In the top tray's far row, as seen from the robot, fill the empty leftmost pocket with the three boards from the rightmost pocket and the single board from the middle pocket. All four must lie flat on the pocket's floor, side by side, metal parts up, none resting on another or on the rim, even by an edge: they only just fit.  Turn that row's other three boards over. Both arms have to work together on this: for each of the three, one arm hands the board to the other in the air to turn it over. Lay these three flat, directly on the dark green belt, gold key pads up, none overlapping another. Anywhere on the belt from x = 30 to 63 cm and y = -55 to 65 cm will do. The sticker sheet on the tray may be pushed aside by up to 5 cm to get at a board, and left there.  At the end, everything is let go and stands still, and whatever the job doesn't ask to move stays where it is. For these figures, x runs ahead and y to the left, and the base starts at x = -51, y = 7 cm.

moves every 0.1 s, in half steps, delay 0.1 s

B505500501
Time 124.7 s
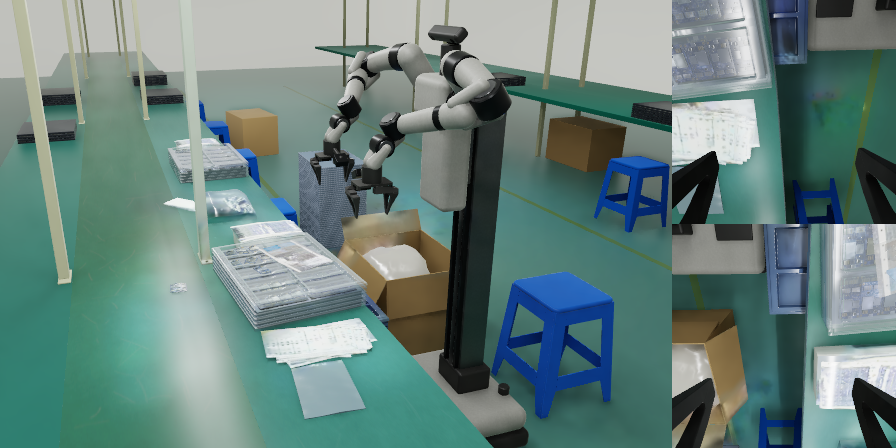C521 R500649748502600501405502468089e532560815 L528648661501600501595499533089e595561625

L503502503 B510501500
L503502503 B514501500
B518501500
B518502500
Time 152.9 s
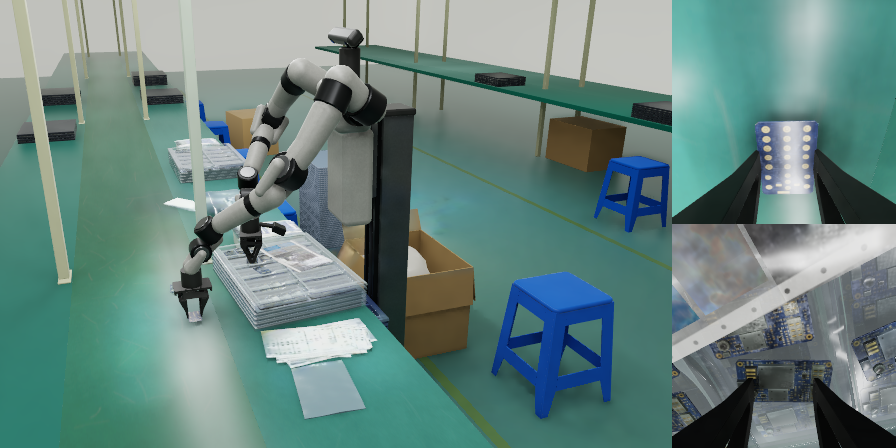C521 R437698698500600499520499402038e449596771 L403715637499600499594501533033e472607633

R503502503502470501500
R503504503502470501500
R501502503502470501500
R503502503502468501500
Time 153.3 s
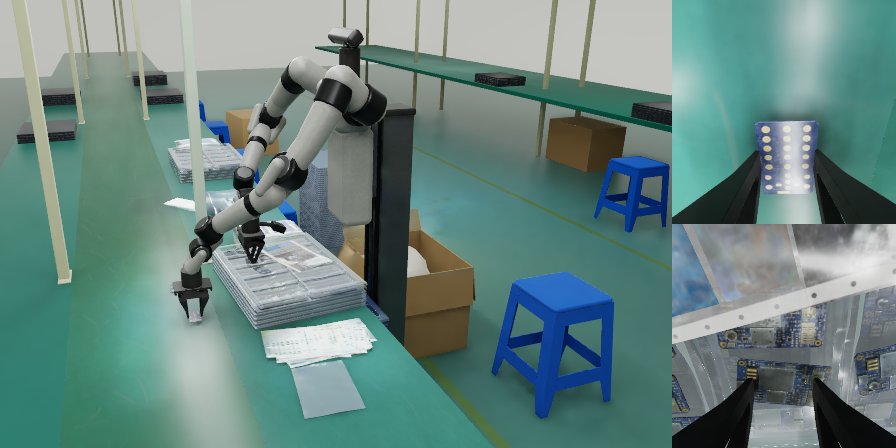C521 R437698697500600499539499408038e448596769 L403715637499600499595501533033e472607633

R503504503502482501500
R501504503
R502502505
R502502505
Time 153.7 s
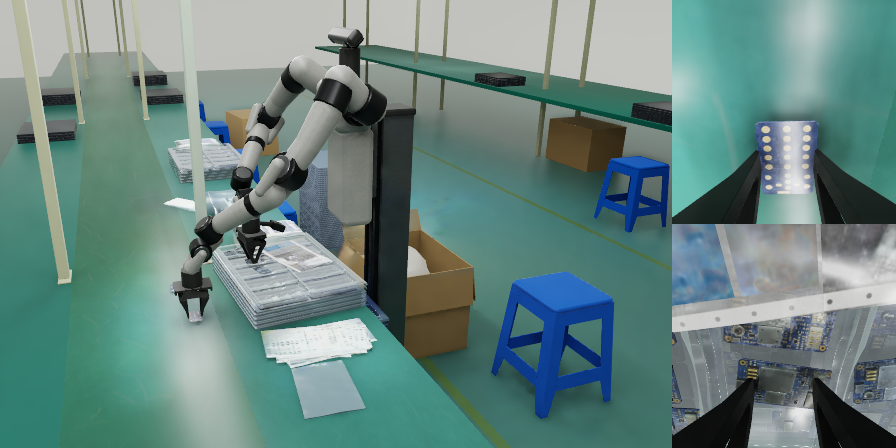C521 R437698697500600500549500413038e447596767 L403715637500600499595501533033e472607633

R502502505
R501502504
R501502503
hold
R501502503
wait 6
R501502509500490500500
R501502515500480500500
R502502520500474500500
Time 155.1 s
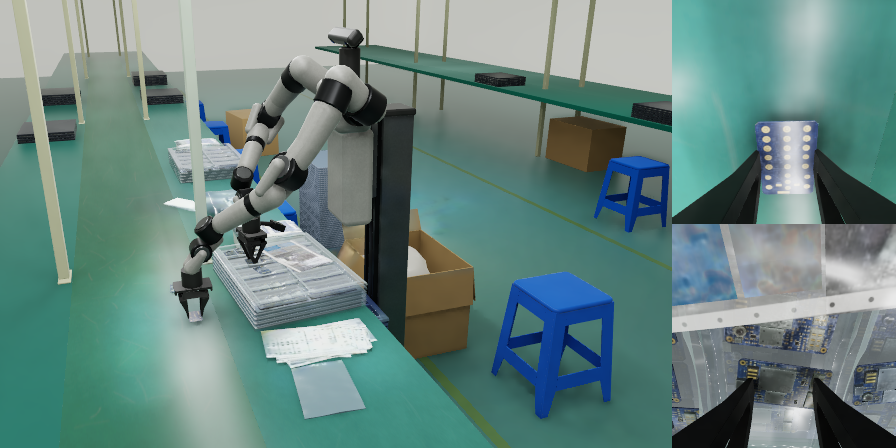C521 R437698697500600499552499415038e446595767 L403715637500600499595501533033e472607633

R501502522502474501500
R499502516502484501500
R499502510
R502494507
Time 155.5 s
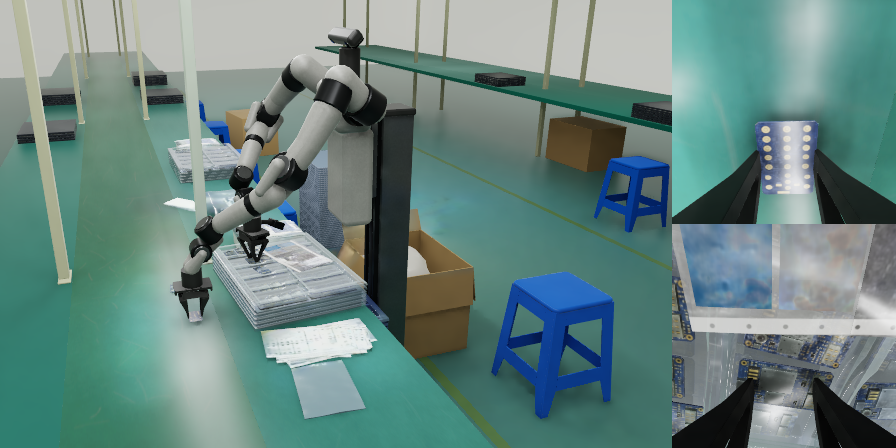C521 R438698699500600499563499422038e446594767 L403715637500600499595501533033e472607633

R501488509
R508472503502528501500
R513460494500556500500
R504480489498538499500
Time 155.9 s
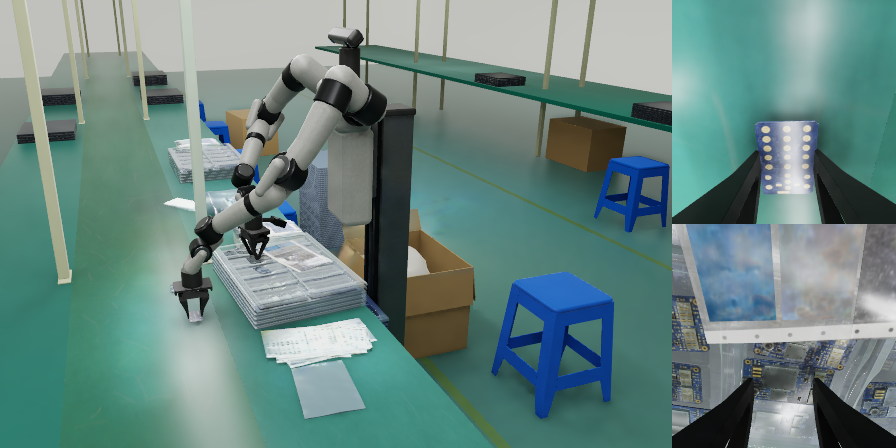C521 R439695701499600501552501415038e447592769 L403715637500600499595501533033e472607633

R495510496498510499500
R487518495
R487508483
R489498482
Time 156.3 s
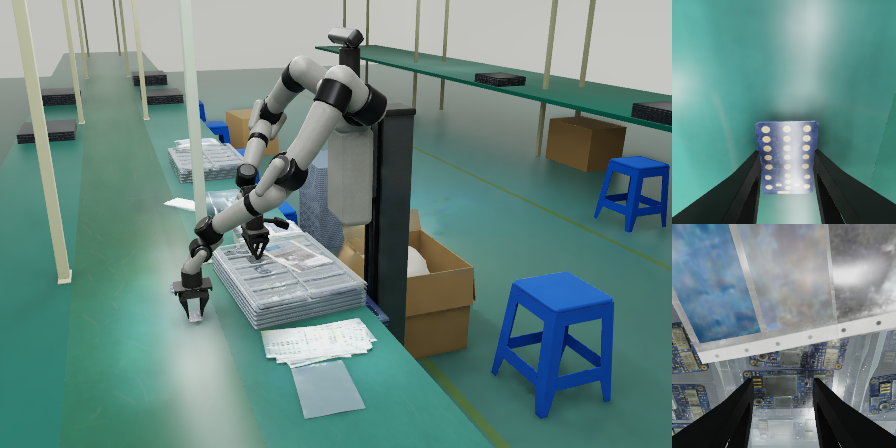C521 R439697702500600501542501409038e448593771 L403715637500600499595501533033e472607633

R494496487
R496494488
R494492487
R494492487
R494492487
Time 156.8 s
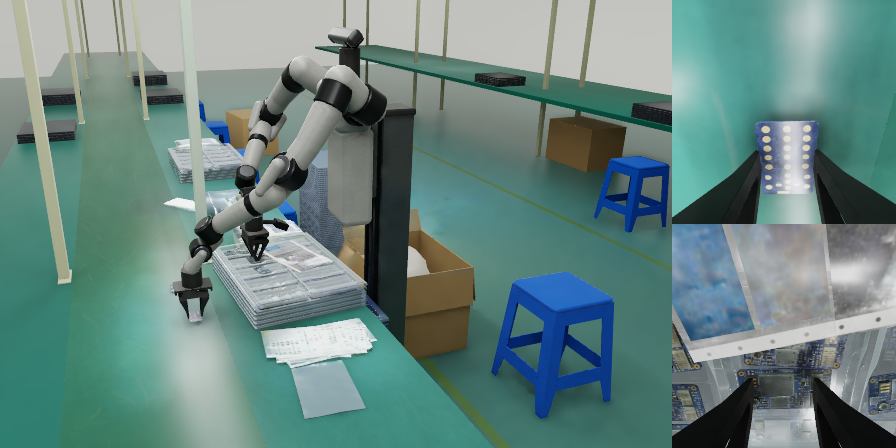C521 R439697701500600501542501409038e448594770 L403715637500600499595501533033e472607633

R497494490
R498496495
R499498496
hold
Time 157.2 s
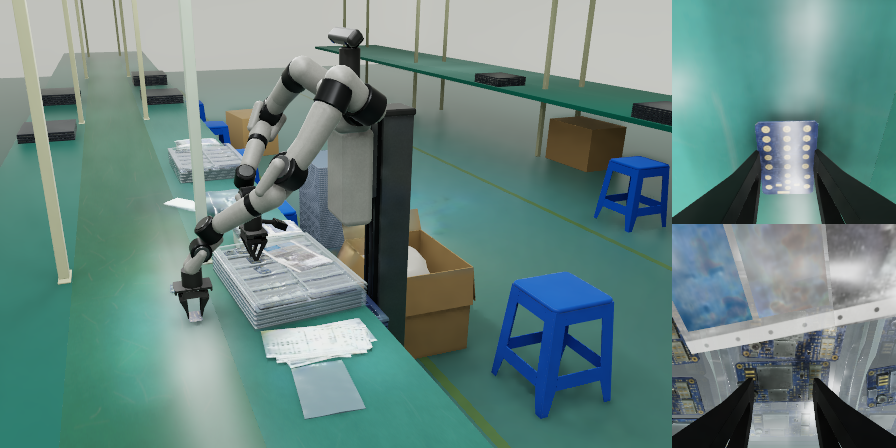C521 R438697701500600500542500409038e448594770 L403715637500600499595501533033e472607633

hold
hold
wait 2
R497502501500496500500
R495504502500494500500
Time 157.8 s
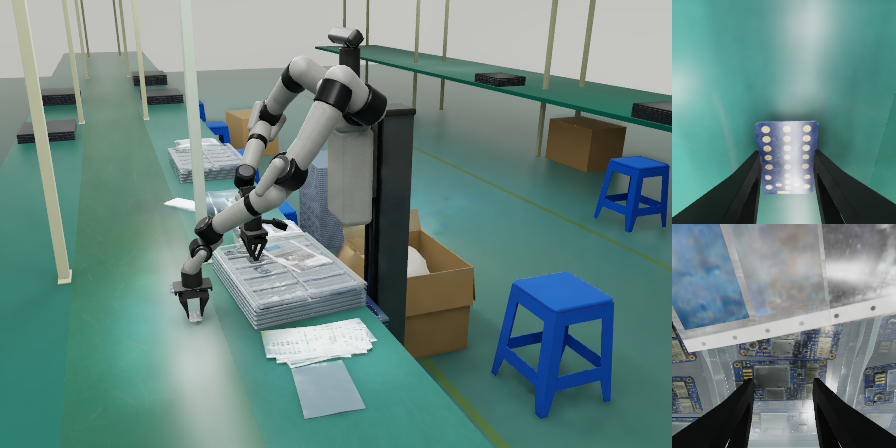C521 R438697700500600500543500410038e448594770 L403715637500600499595501533033e472607633

R495506502
R492508504
R499506504502502501500
R504506501503504499500
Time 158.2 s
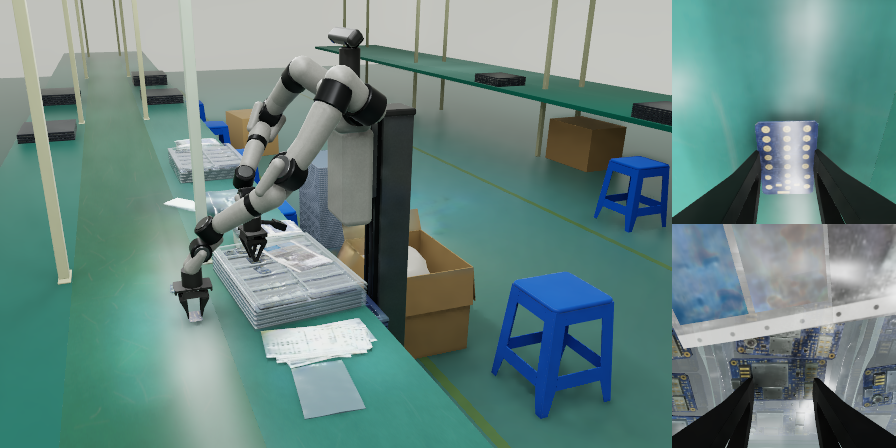C521 R438697699500600499545499411038e448594769 L403715637500600499595501533033e472607633

R508504503503508499500
R508504501502510501500
R509504505503506499500
R506504506
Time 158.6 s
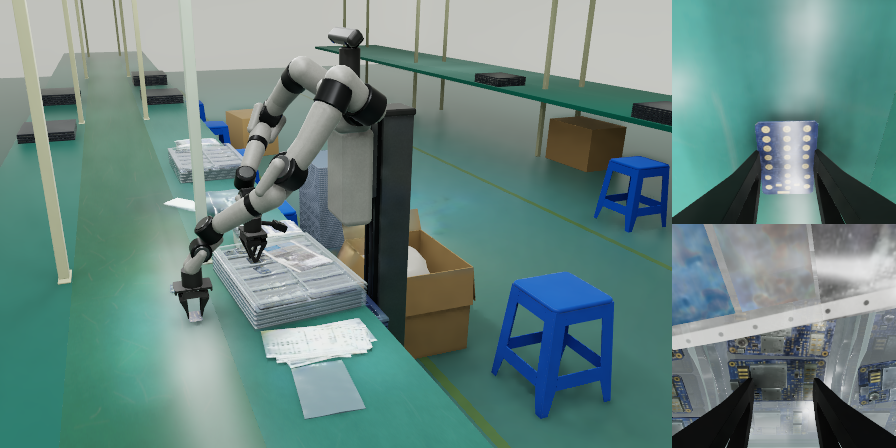C521 R438697698499600499542500409038e448595769 L403715637500600499595501533033e472607633

R504504508
R506504508
R505504510
R502502505
R501502504
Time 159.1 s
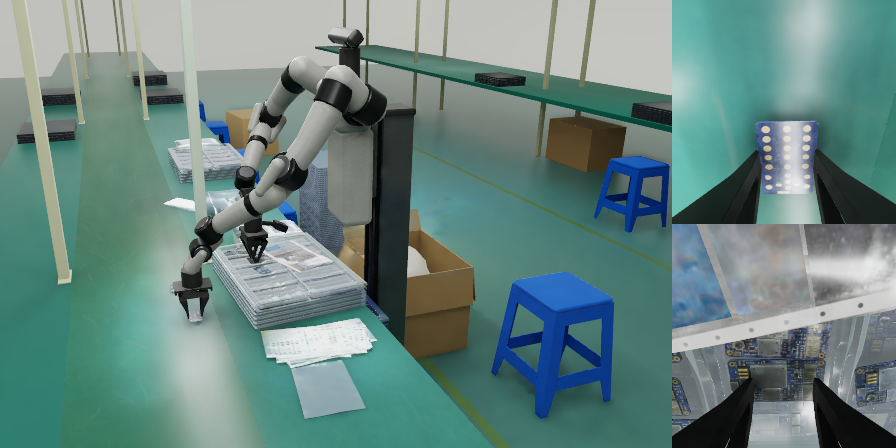C521 R439697698500600499542500409038e448595769 L403715637500600499595501533033e472607633

R501502504
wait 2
R503494503
R505486504
R510472508
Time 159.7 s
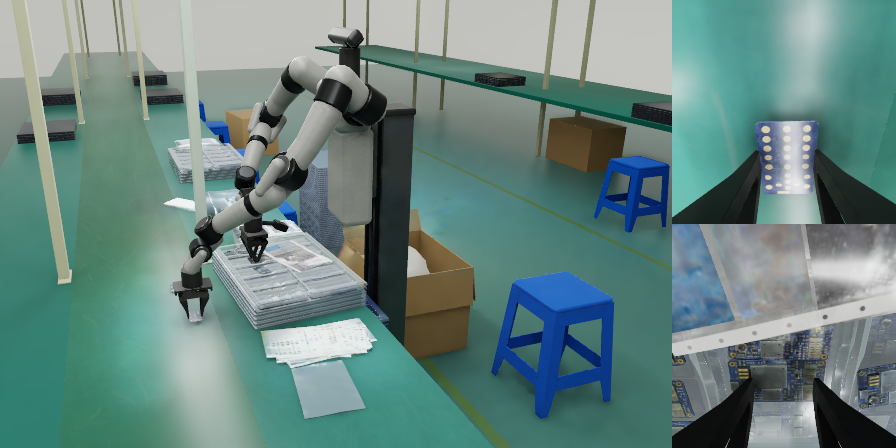C521 R439697699500600500541500409038e448595770 L403715637500600499595501533033e472607633

R511460506497496501500
R496480501
R484508497
R486518493
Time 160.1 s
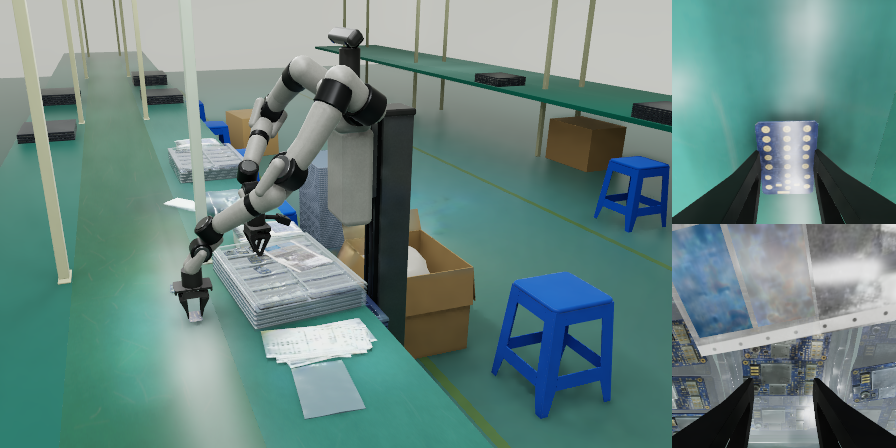C521 R440695702500600501541501409038e448592772 L403715637500600499595501533033e472607633

R493512485
R493502485
R493498489
R494496492
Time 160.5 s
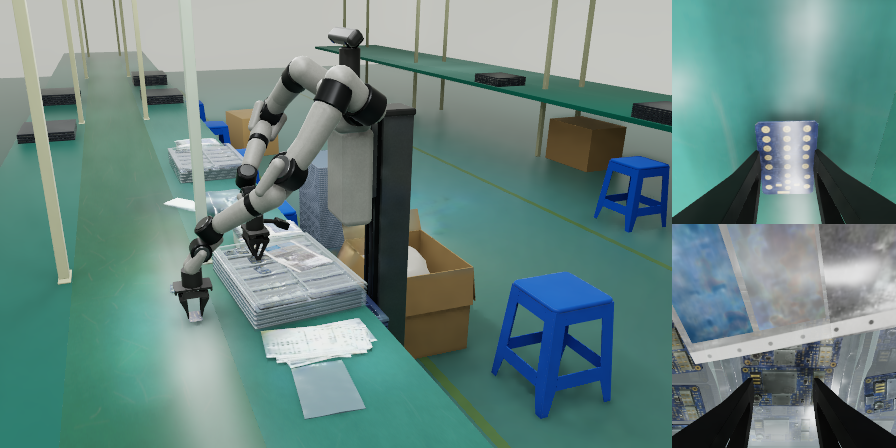C521 R440697701501600501542501409038e448593771 L403715637500600499595501533033e472607633

R494496492
R494496492
R494496492
R496496492
R498498495
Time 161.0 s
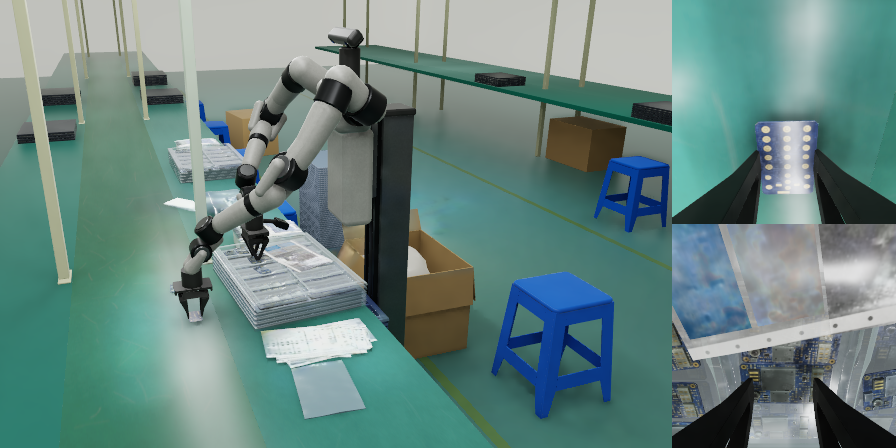C521 R440696701500600500542500409038e448594771 L403715637500600499595501533033e472607633

R499498497
hold
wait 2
R499500497500500500528
R499502497500500500528
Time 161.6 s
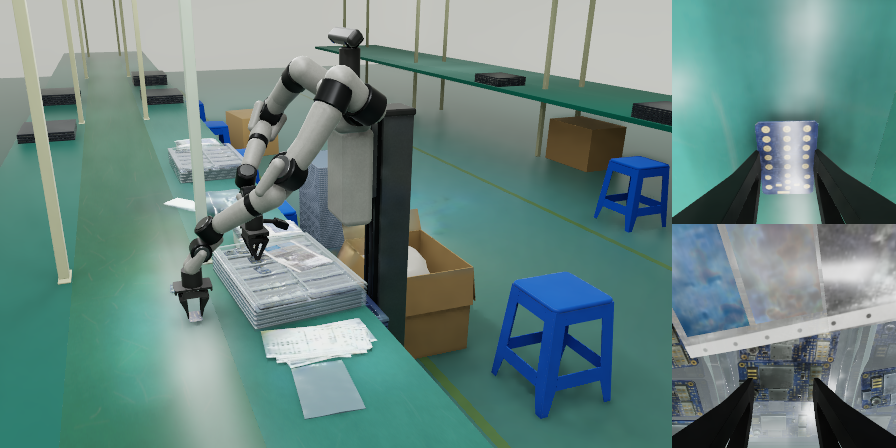C521 R439696700500600500542500409044e448594771 L403715637500600499595501533033e472607633

R499502497500500500516
R497506501
R496508501
R496510499
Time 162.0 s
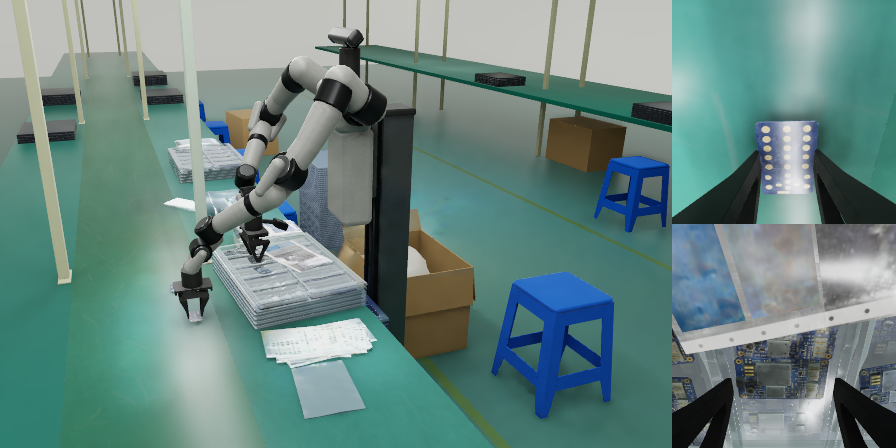C521 R438697700500600500542500409065e448594770 L403715637500600499595501533033e472607633

R500508500
R504508501
R504508501
R504508501
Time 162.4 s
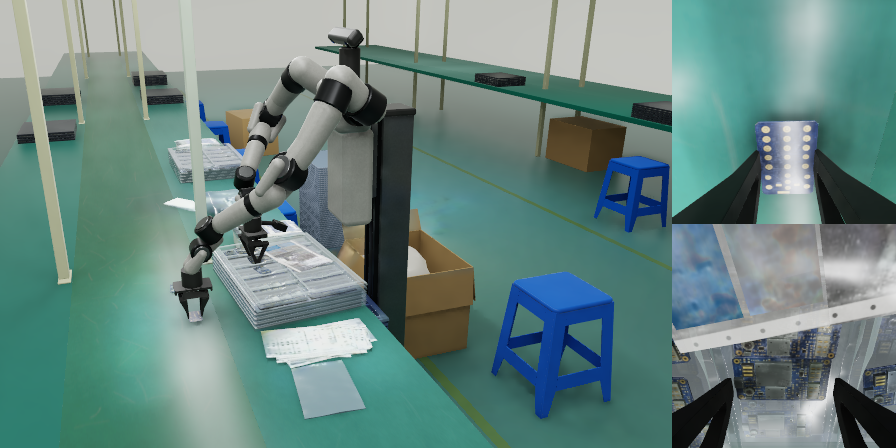C521 R438698700500600500542500409065e448595770 L403715637500600499595501533033e472607633

R502504501
hold
hold
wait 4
R502502501500500500489 L500500500500500500517
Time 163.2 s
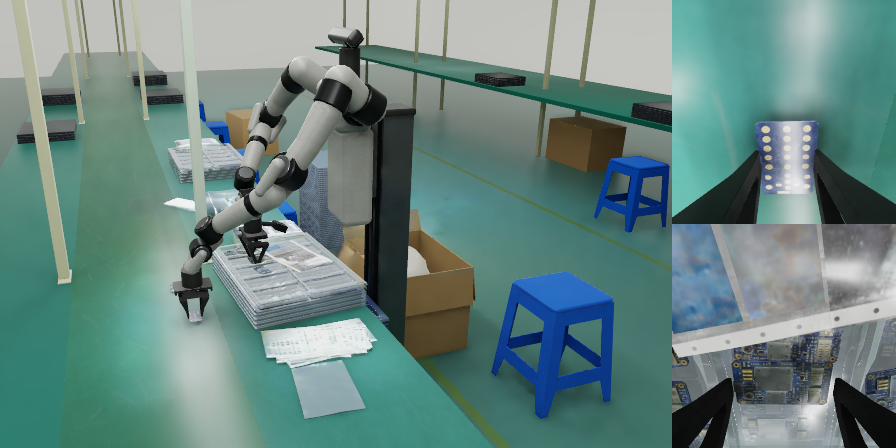C521 R438698700500600500542500409065e448595769 L403715637500600499595501533033e472607633

R502500501500500500489 L500500500500500500517
R502500501500500500494 L500500500500502500512
R502500501500500500495
R502500501500500500495
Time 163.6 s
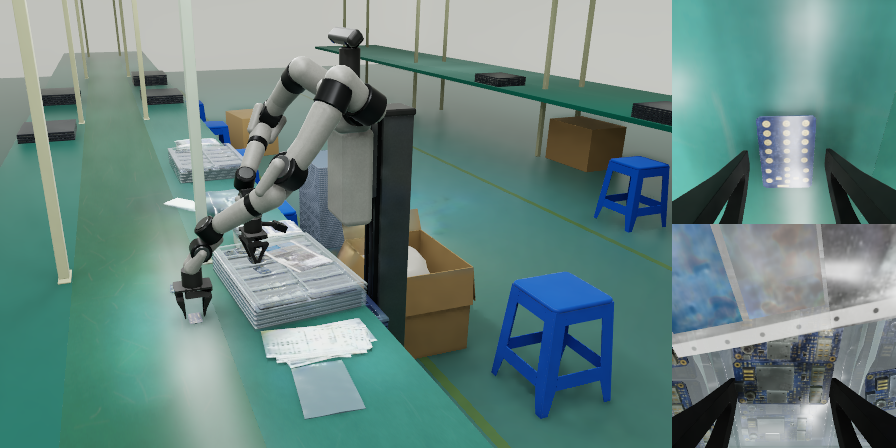C521 R438698700500600500542500409060e448595769 L403715637500600499595501533049e472607632

R502500501500500500495
R500500500500500500505
R492494497 L500486500
R484484492 L500472500
R480466491 L501458496508498503500
R476450490 L501448490515498505500
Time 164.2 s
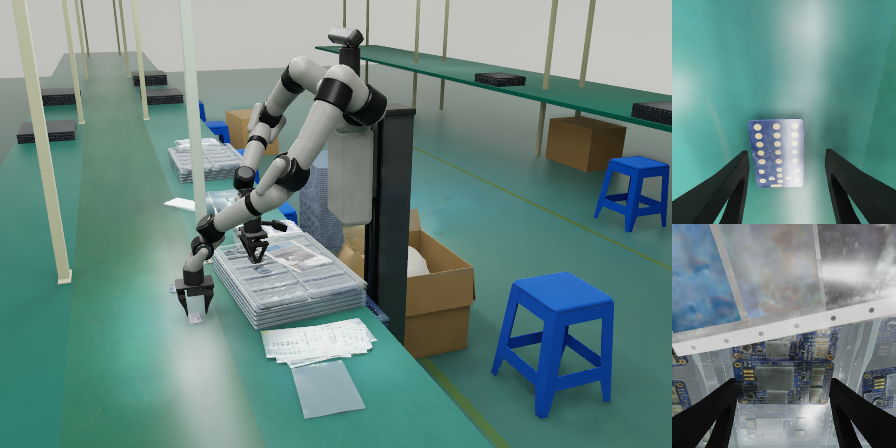C521 R438697699501600500542500409060e448595770 L404712639499600502595501531049e474607629

R477448480487506494500 L514436484528498510500
R481454476474514483500 L525428483538498511500
R483460471462520474500 L533416484548498514500
R485462470458524469500 L534408488554494516500
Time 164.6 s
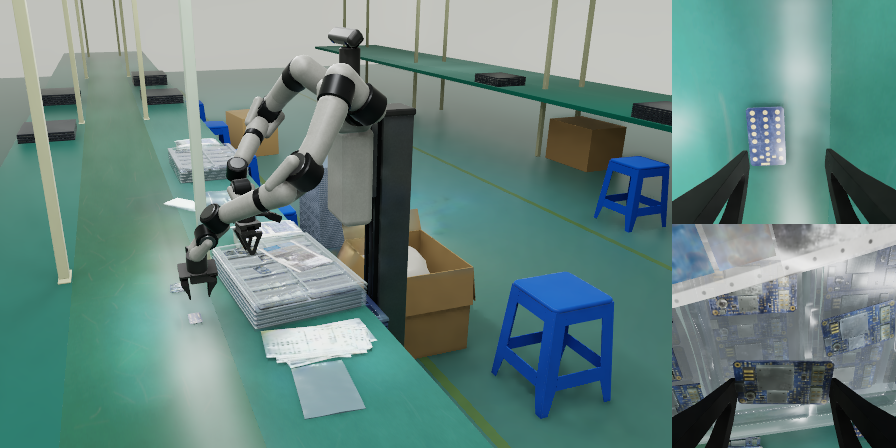C521 R436688693509599486536483408060e447591771 L408698641493596526595498531049e484602613

R488464468457526466500 L539420497556490504500
R495466466457524464500 L549442506556488492500
R494464462455524465500 L555450519560488487500
R490462461454526467500 L552444528561490489500
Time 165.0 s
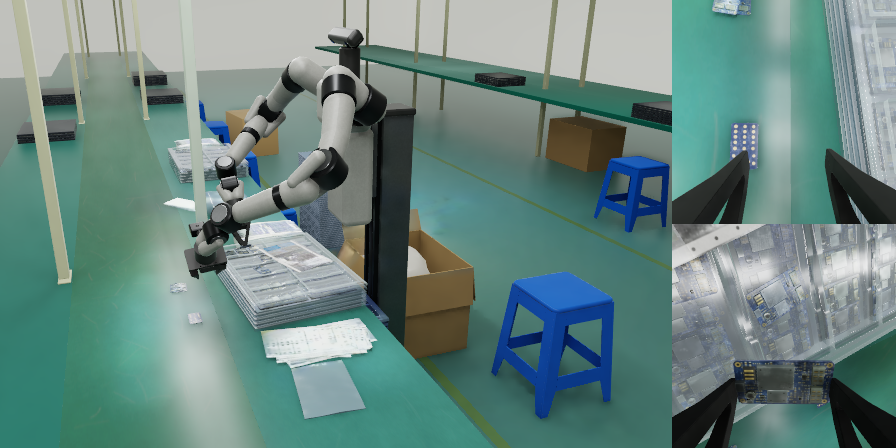C521 R433680686526584453513448415060e448592773 L415682641487578561592487536049e498597601

R495462460455526465500 L552444528559490488500
R495462460453524465500 L555444525559490488500
R492458455451524464500 L552446528559490488500
R492458455453524465500 L547448529559490488500
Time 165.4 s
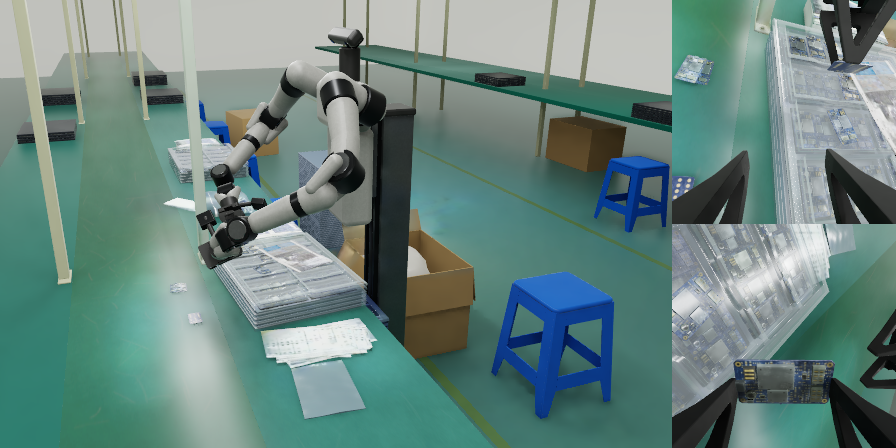C521 R431673678532556424483424437060e450598773 L425670649486546588588465532049e508598598

R492460455455524465500 L533460533552490490500
R492460457454522467500 L519470536547492493500
R493466464461518472500 L505480542542492493500
R493472470468516476500 L493488544538492494500
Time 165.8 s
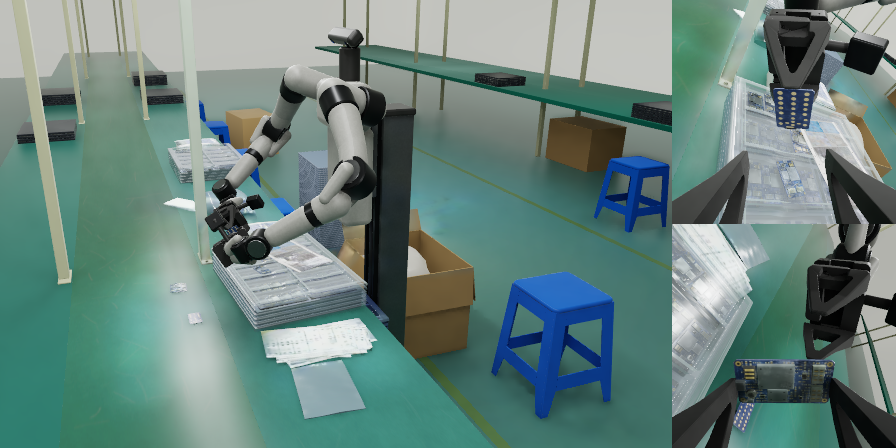C521 R430665669526519405454416471060e453608769 L431662657482510598582447521049e513604599

R493476478478512484500 L490494535527494496500
R493482485484508490500 L491496520517496500500
R494486494491504495500e519526500 L489494520510498501500
R495492496e522524503 L488494523
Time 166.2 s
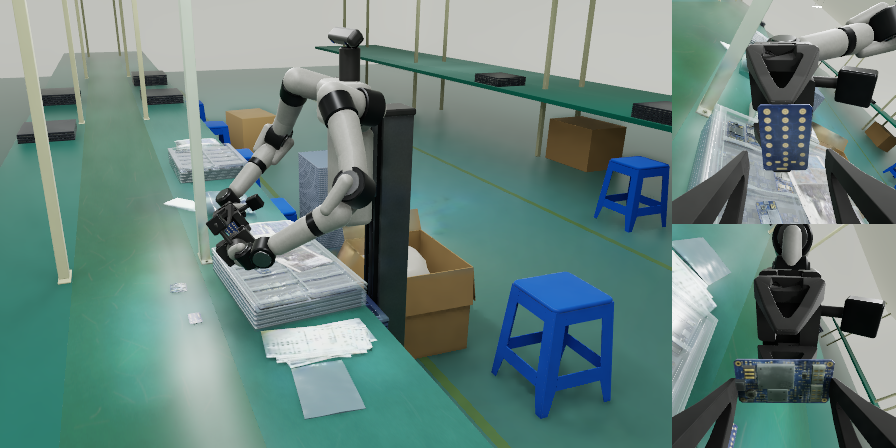C521 R428662667521506402446417483060e455614767 L430662663480497598581443515049e513609602

R503496497 L490498524
R505498498 L494500519
R499494497 L495500513
R497492497 L498500506
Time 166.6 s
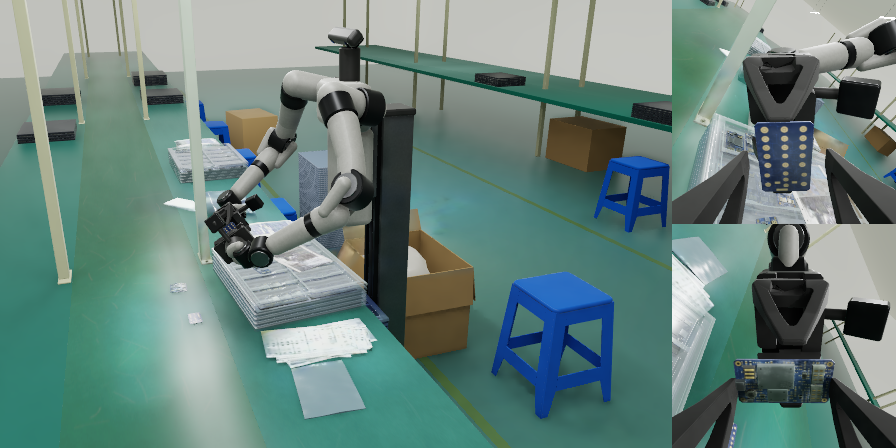C521 R429663667521506402445418484060e457616767 L429661666479495598581443515049e512611603

R499494497
R498496499
hold
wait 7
L499500502
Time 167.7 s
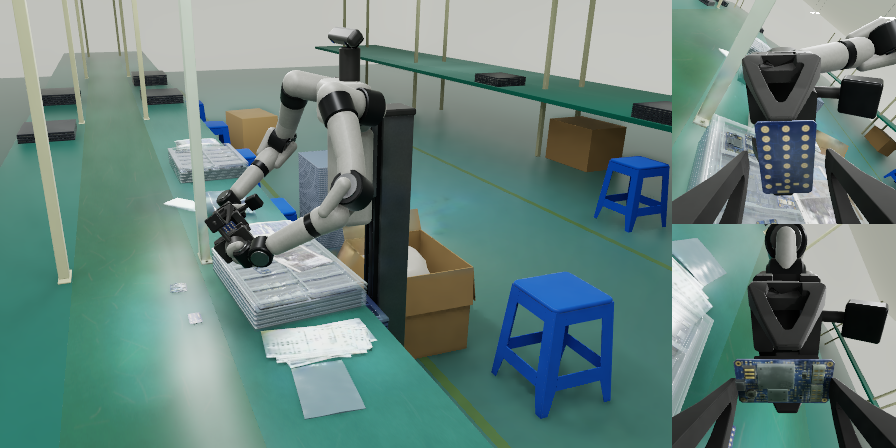C521 R429662666521505402445418484059e457616767 L429661667479495598581443515049e512611603

L500502506
L501502504
hold
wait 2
L500500500500500500480
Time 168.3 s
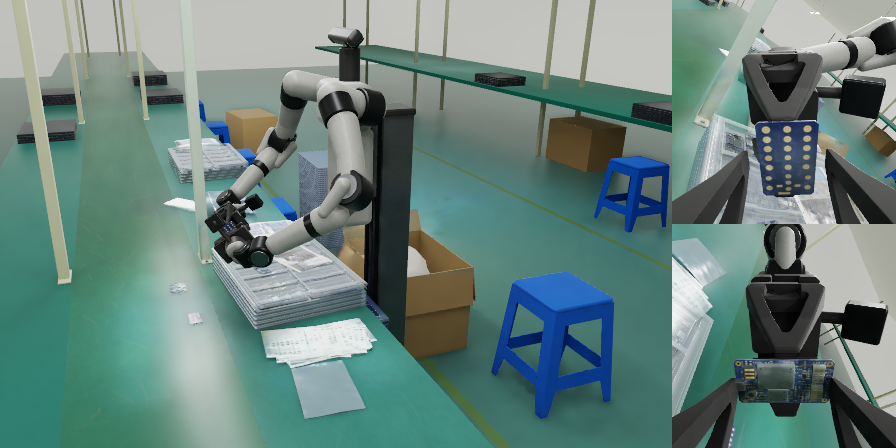C521 R429662666521505402445418484059e457616767 L429661667479495598581443515049e512611603

L502500501500500500480
L502500501500500500489
hold
hold
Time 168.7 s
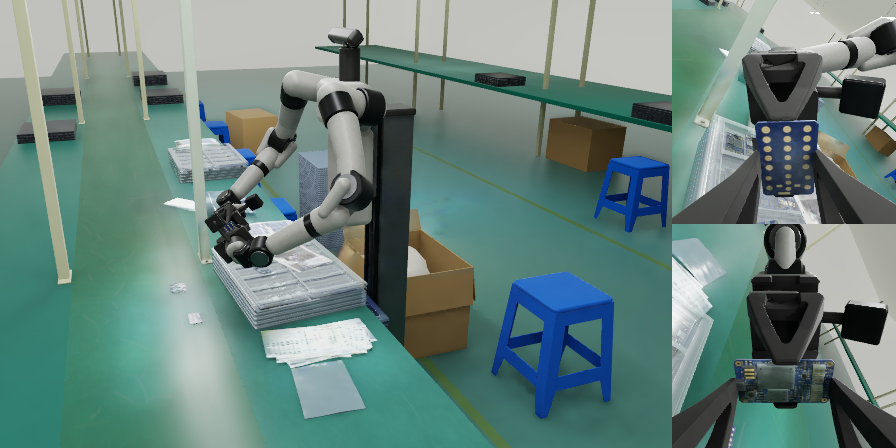C521 R428662666521505402445418484059e457616767 L429661667479495598581443515033e512611603

hold
L499500502500500500506
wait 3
R500500500500500500514
R500500500500500500506
hold
hold
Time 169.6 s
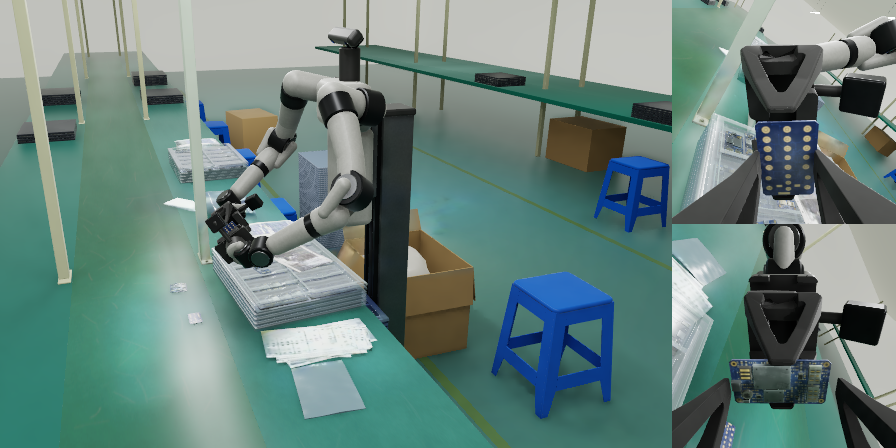C521 R428662666521505402445418484067e457616767 L429662668479496598581443515033e512611603

hold
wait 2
R499500515 L501500485
R497500528 L505500472
R499508534510496508500 L500508462489502501500
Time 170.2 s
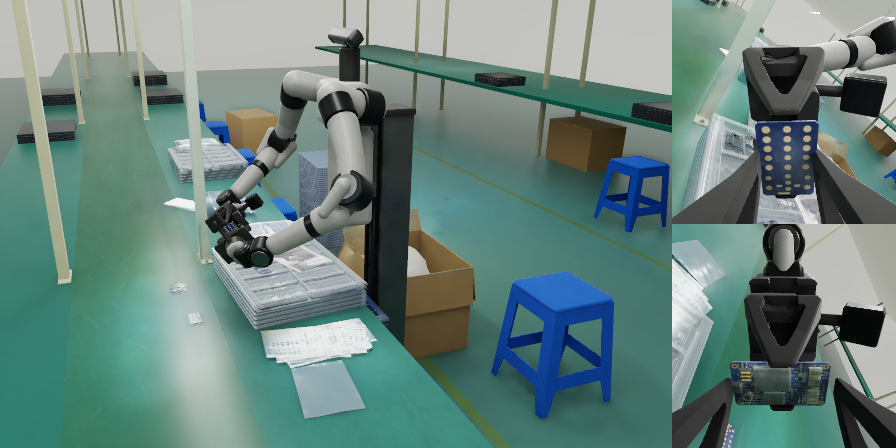C521 R429661667522505402446418484065e457615768 L429661667479495598581443515033e512611603

R505520534523492514500 L496518456478504503500
R516528533535484522500e498464535 L488526447465506505500
R523534538542480527500e498456537 L479528438455508508500
R526540547547480531500 L474534428449508508500
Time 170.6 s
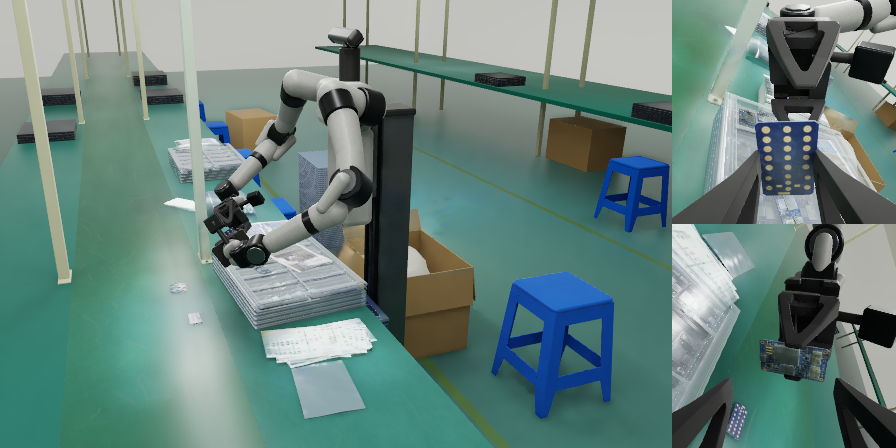C521 R431663673528522407457416467065e456610773 L429665660484511598583449520033e511607601

R522542552550480534500 L473538425444508508500
R524542553550478534500 L475540424442508510500
R523542550550478534500 L477540425442508508500
R523540550550478534500 L479542425443508506500
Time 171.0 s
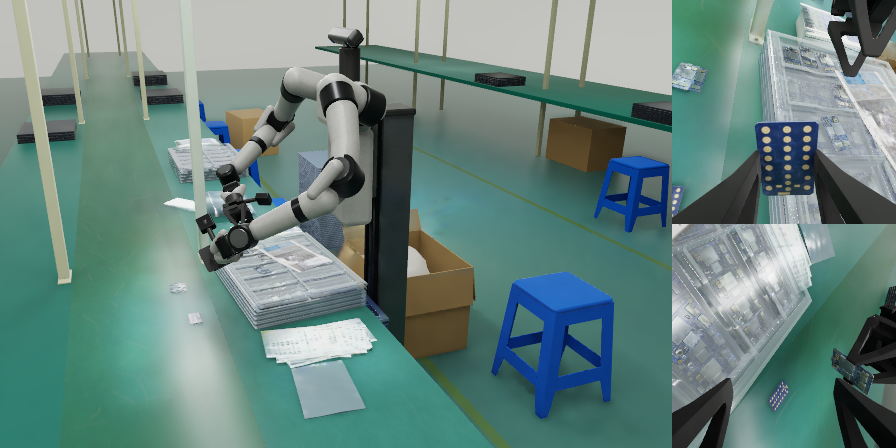C521 R436671681532558425484425436065e455599779 L423673646488547587589465531033e506600599

R522538552550476534500 L477540425442508508500
R522536552550478534500 L474538428444510510500
R520534551548478533500 L473536430444510508500
R521534550548478533500 L475542437444508508500
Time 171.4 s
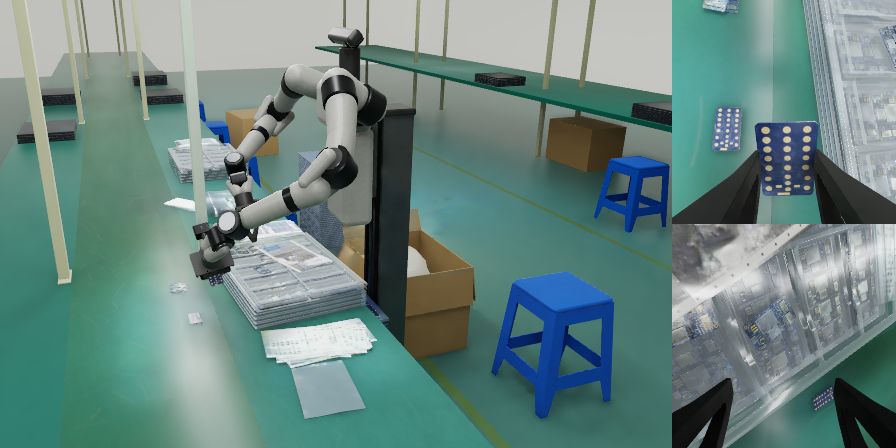C521 R442679692523588459515455412065e455592781 L419683630489581558593487535033e501595599

R517534548548478533500 L476544445444510508500
R516528539544480532500 L476564460446506498500
R510524531541482529500 L471580469445502487500
R508524520527486520500 L470580490454500486500
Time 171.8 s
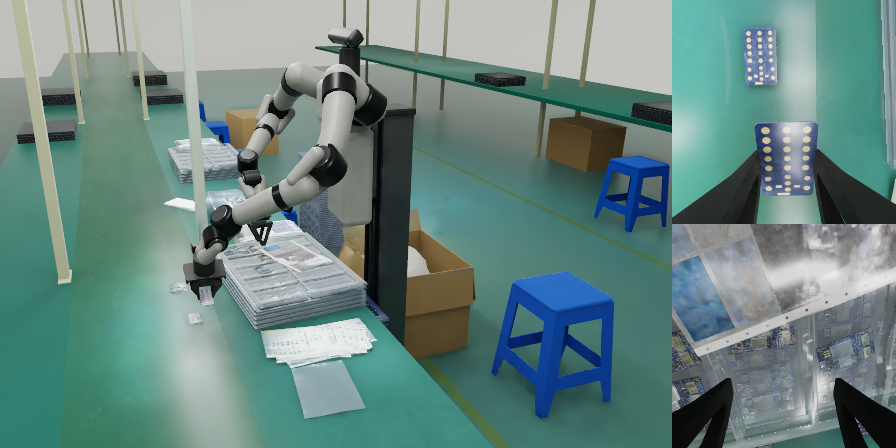C521 R445684700508599490533488407065e455591781 L415694620491596525594500533033e495596603

R507530517516492514500 L471572511462502487500
R499538510508498507500 L482562511474500489500
R499544502 L494554511486500491500
R496538499 L504544508496498494500
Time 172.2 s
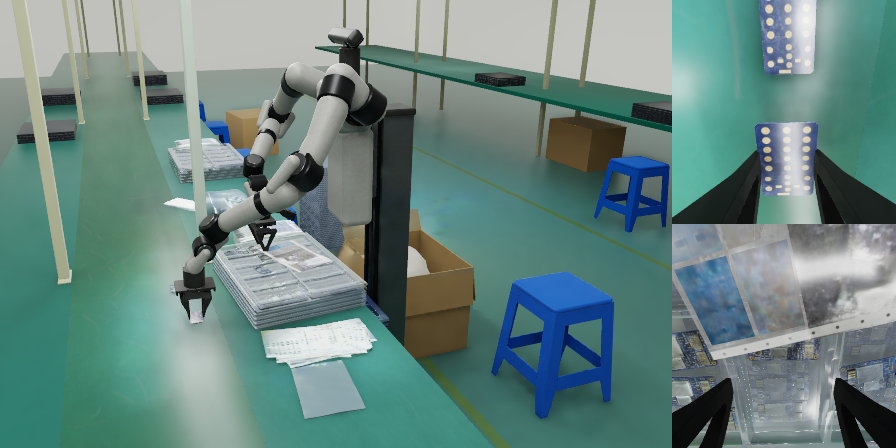C521 R445691702500600500539500408065e454595778 L408708620498600500595502531033e482603616

R495528496e494512485 L507536498
R496516499e494504492 L504520499
R497508503 L502508501
R499504502
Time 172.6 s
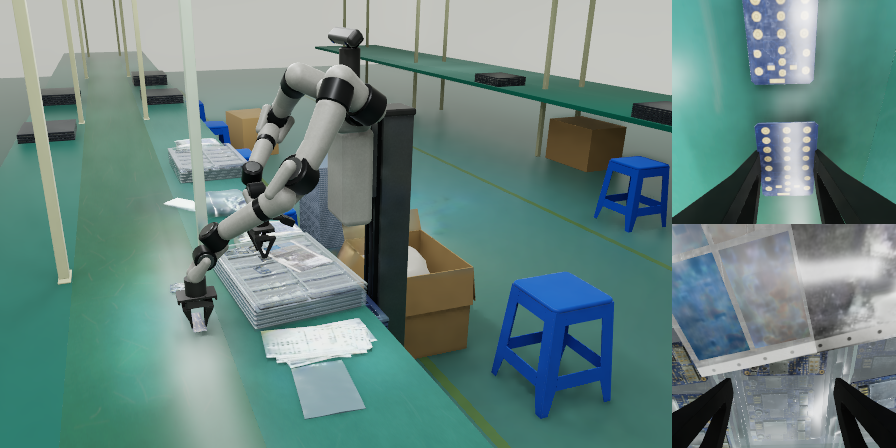C521 R444694702501600500539500408065e454597777 L410713619500600499594500533033e480606620

hold
L502502494
L502502494
L501500496
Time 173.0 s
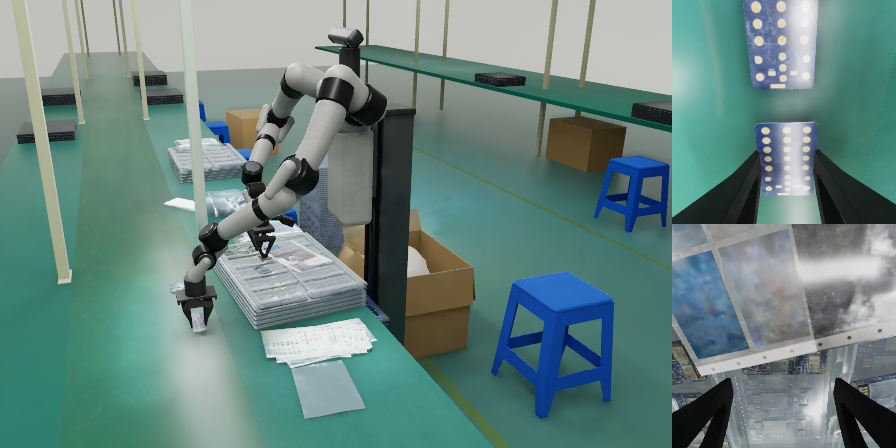C521 R444694702500600500539500408065e454597777 L410713620500600499594500533033e480606620

hold
hold
hold
R500506500500498500473 L500504500
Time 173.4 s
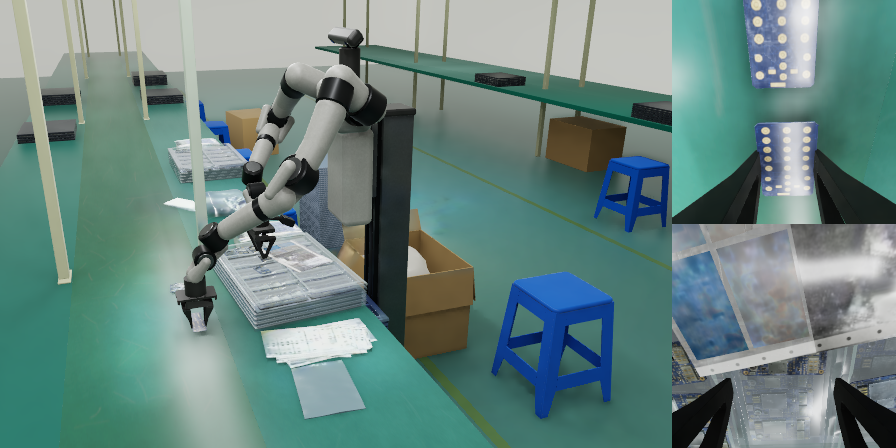C521 R444694702500600500539500408065e454598776 L410713620500600499594500533033e479606620

R498512499500496500473 L500508500
R498516499501498498486 L502512501
R499516497 L501512504
R501512498 L501508504
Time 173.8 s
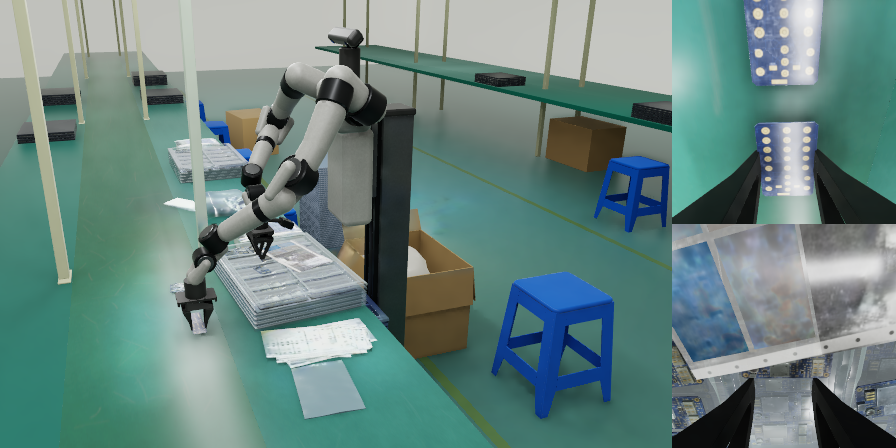C521 R443696702500600500540500408037e454598776 L410714619500600499594500533033e479607621

R501506498
R489502494500496500500
R479502493
R472502490500496500500
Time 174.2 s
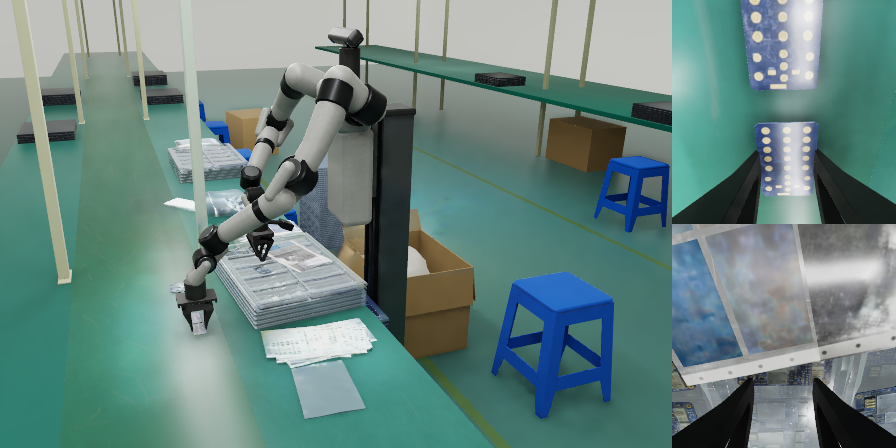C521 R443698701501600500541500409038e453600774 L410715619500600499594500533033e479607622

R470502494500494500500
R476496496
R480490497
R520476515502502501500
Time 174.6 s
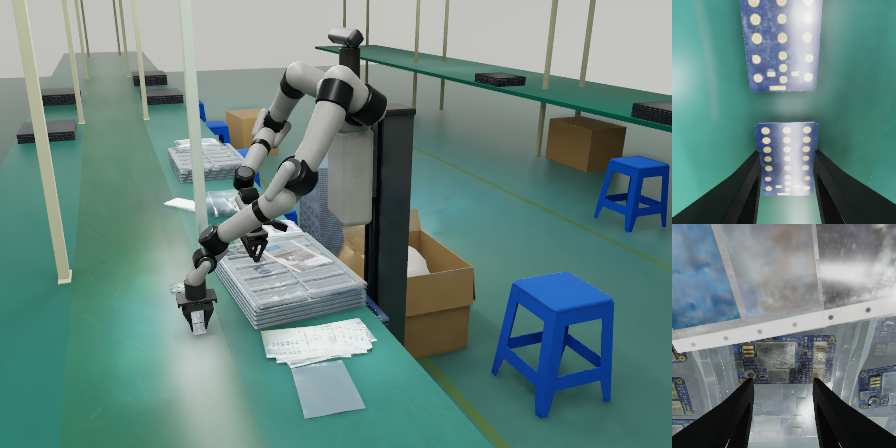C521 R438697699500600500544499410038e452600773 L410715619500600499594500533033e479607622

R555462531
R546486526
R507518517
R486524504
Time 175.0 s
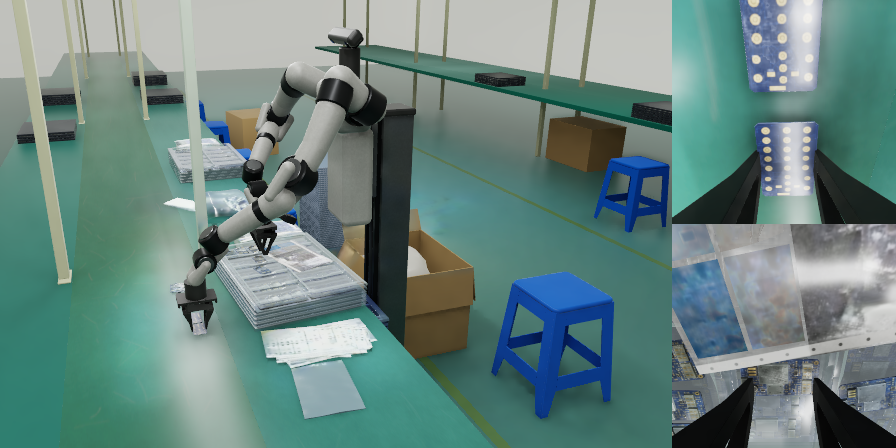C521 R445694702500600500544500410038e453596777 L410715619500600499594500533033e479607622

R492514491
R496508494
R498504499
hold
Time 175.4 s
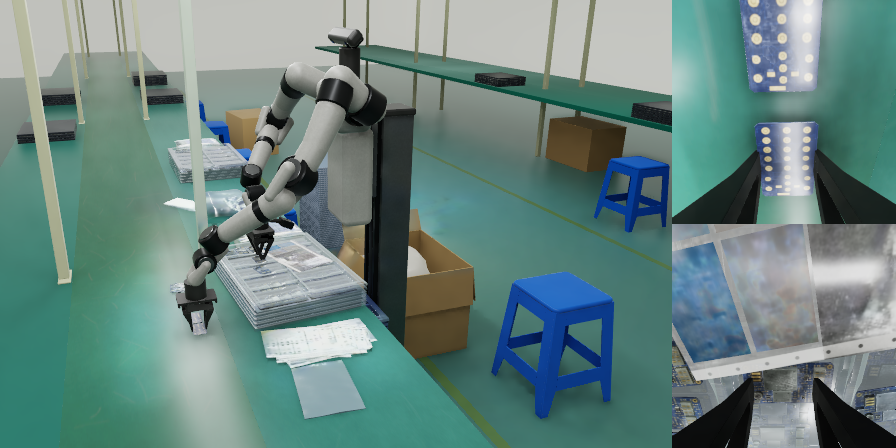C521 R443696702500600500543501410038e453598775 L410715619500600499594500533033e479607622

hold
R499500497500502500528
R499500496500502500528
R500502494500502500517
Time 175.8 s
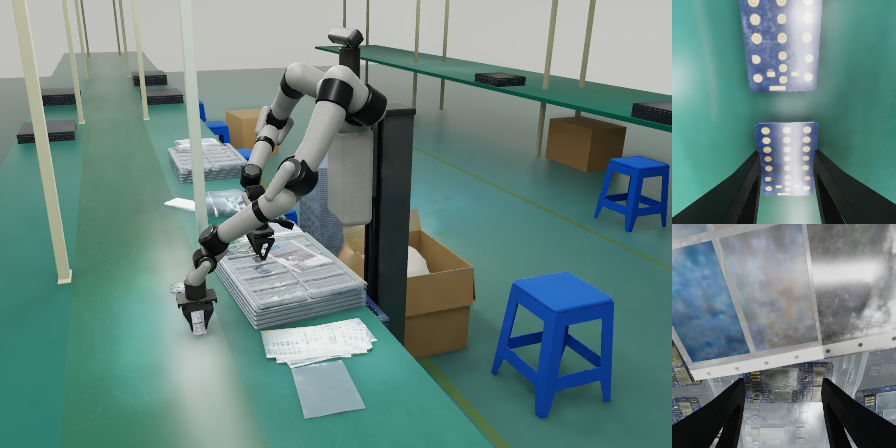C521 R443696702500600500543500410056e453599775 L410715619500600499594500533033e479607622

R498504495
R492504497
R492502497
R494502498
